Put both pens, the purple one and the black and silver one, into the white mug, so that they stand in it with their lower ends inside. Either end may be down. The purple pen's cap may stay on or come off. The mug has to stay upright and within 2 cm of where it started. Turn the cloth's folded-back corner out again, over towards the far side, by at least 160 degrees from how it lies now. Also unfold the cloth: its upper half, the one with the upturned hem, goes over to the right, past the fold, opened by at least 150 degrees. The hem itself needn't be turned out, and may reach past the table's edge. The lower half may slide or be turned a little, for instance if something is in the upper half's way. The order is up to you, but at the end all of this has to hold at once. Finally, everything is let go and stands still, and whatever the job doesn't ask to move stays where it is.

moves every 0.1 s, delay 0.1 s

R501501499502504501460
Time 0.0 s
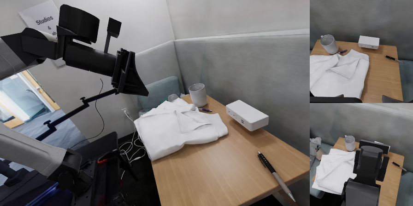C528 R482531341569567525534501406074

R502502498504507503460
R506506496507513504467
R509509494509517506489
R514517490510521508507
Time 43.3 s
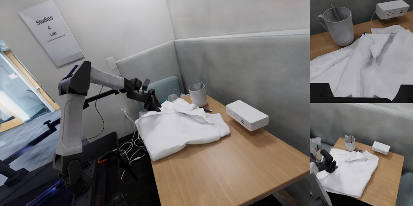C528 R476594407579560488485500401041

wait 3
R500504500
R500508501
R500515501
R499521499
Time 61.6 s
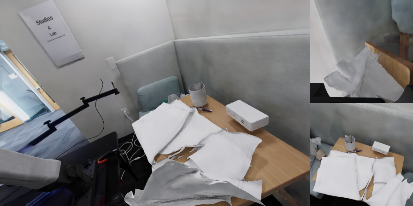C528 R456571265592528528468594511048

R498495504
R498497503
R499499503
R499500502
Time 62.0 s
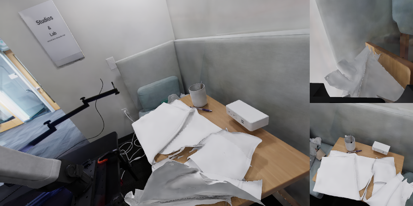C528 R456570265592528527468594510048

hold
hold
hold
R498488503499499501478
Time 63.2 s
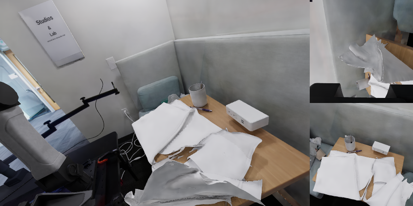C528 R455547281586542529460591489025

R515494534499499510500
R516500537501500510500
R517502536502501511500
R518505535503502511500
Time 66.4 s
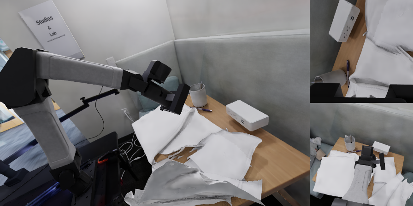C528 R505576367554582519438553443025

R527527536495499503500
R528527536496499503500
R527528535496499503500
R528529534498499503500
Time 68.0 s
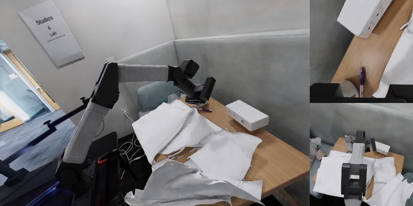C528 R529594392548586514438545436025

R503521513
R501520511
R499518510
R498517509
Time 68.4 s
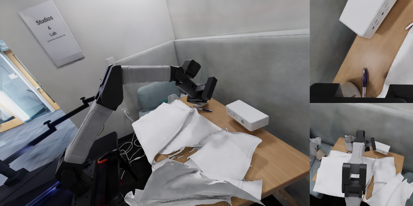C528 R531595393548586514438545436025

R498516509
R497517508
R496516506
R498510504
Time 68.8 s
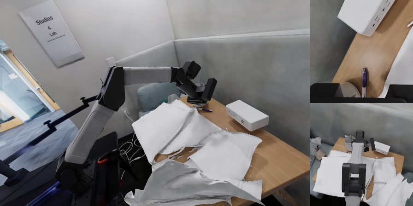C528 R531598394547587514437544436025

R501503502
R503497501
R502496500
R501498499
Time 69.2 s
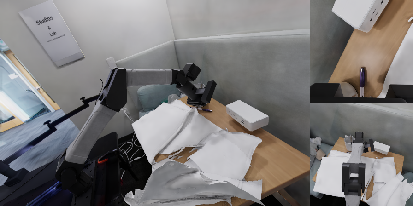C528 R530600395547587514437544436025

R501498499
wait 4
R504506501
R508514502
R512523504
R511531503
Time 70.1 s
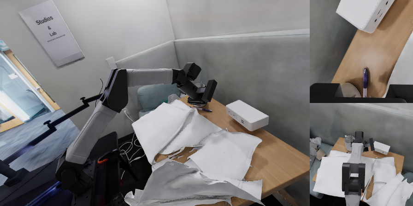C528 R532600397548586515438546437025

R507531501
R504526500
R504520500
R505516501
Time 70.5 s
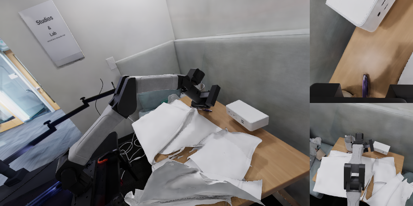C528 R535608398548587515437545436025

R504515500
R501513498
R500514497
R501514497
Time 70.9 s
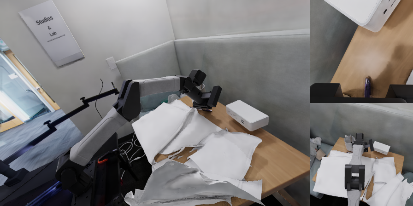C528 R537610399548586515438546437025

R502516497
R502517497
R500515496
R499512495
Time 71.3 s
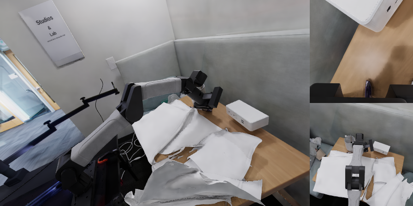C528 R538612400548586515438546437025

R499509495
R499508495
R499508495
R499508495
R499508495
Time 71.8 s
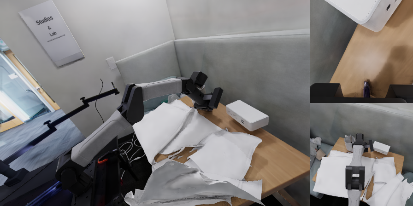C528 R538613400548586515438546437025

R498506497
R498506497
R498506497
R498506497
R498506497
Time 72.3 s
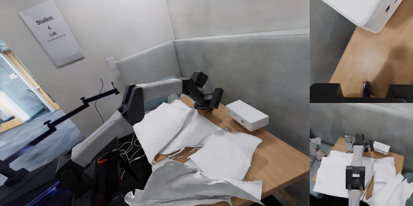C528 R538613400548587515438545436025

R498506498
R498506498
R498505498
R498505498
R498505498
R498505498
R499505498
R498505498
R499505498
R499505498
R499504498
R499504498
R499504498
R499504498
R499504498
R499504499
R499504498
R499504499
R499504498499500500475
R499504498499500500475
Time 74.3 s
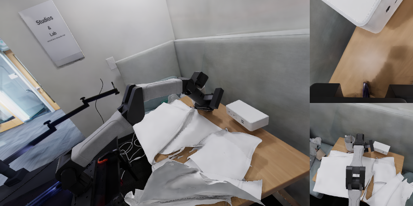C528 R538613399547587515438545436018

R500502500500500500489
R500500501500500499492
R500500501500500499492
R499500501499500500492
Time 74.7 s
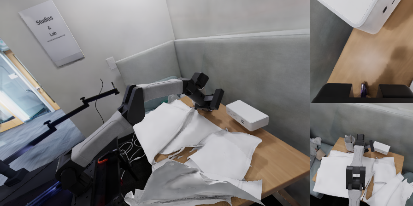C528 R538614399547587515438544436008

hold
hold
hold
hold
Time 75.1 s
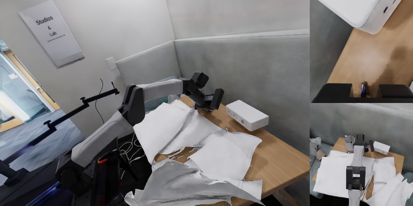C528 R538614399547587515438544435008

R501492499
R502484497
R501468495
R502452494
R501432494501500496492
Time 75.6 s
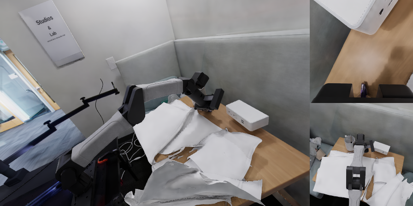C528 R537614398545588513437542435008

R503413495502499493492
R508414503505498491492
R515416512508498488492
R515426515508499488492
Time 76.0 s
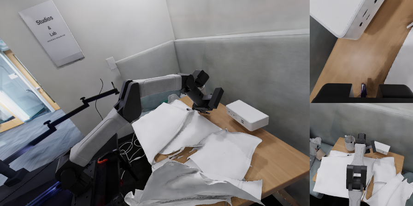C528 R533610392540591507434534433008

R511420514506496486492
R510424514506496487492
R512424515507496486492
R515426517508497486492
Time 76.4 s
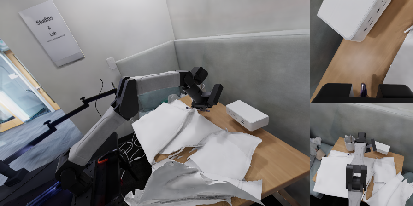C528 R533606391541591507436534431008

R512432517508498488492
R510419517507496485492
R510420516507496485492
R511424514507497486492
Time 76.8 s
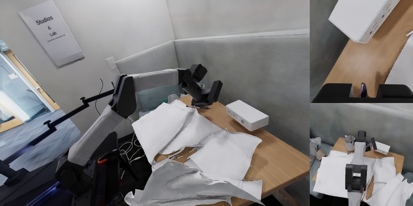C528 R534602391544589508439536430008

R509423516505493483492
R505423517502490481492
R502419520499487478492
R502425520500489481492
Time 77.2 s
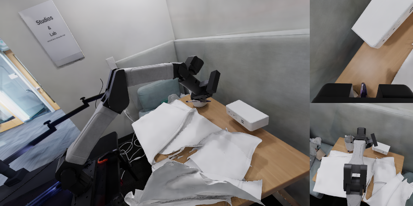C528 R536592392553584510447543427008

R501421521500488480492
R502423520499487478492
R501422520498486476492
R499430517499489481492
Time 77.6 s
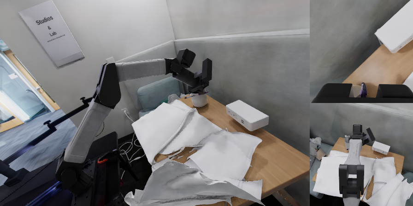C528 R537582396564575514463546419008

R498430518499488481492
R500428519499487479492
R500427521498486477492
R498426522497485476492
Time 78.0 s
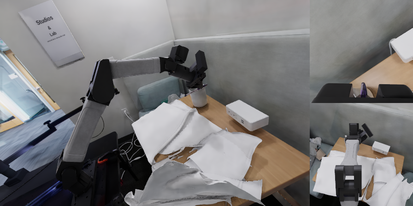C528 R538575400573566518480546414008

R497427524497484475492
R496429523497484476492
R496432522496484476492
R496434521496484476492
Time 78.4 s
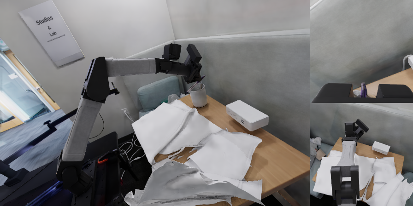C528 R539568406582551527502543410008

R495436522496483476492
R493438522496483476492
R492439523496482476492
R490440522497482477492
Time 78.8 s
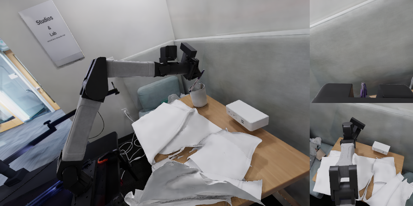C528 R541564411587537534522533408008

R490443519498485482492
R491445517499486482492
R492443517500485480492
R491447516500486482492
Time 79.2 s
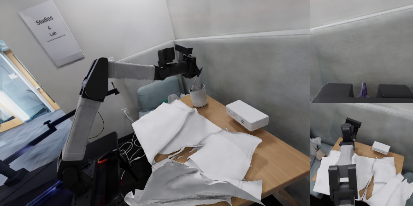C528 R541561414587526543537523410008

R490452515498485482492
R490453516498484480492
R491456515497482477492
R490462513496482477492
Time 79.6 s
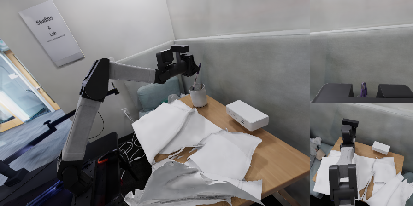C528 R541558417585517550548515414008

R490468512496485483492
R491473509498489490492
R493474506500493494492
R494473505502495495492
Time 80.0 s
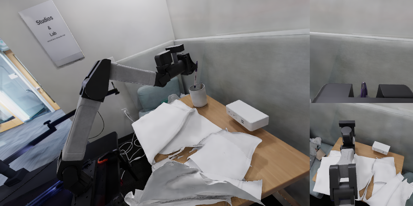C528 R540555420580507560560502420008

R495473504503496495492
R495473504503496496492
R495474503503496496492
R496475502503497497492
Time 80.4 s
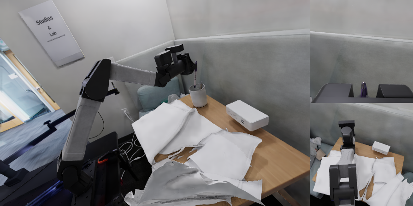C528 R539555421578506562562501422008

R498476501503499497492
R499476500503500497492
R500481499502500497492
R500490499
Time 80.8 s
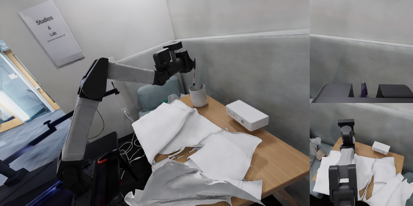C528 R538550421577503564564501423008

hold
R501504500
R501505500
R501505500
R501504500
R501504500
R501504500
R501504500
R500504500
R500504500
R498505507
R497507513
R496513518
R497519520
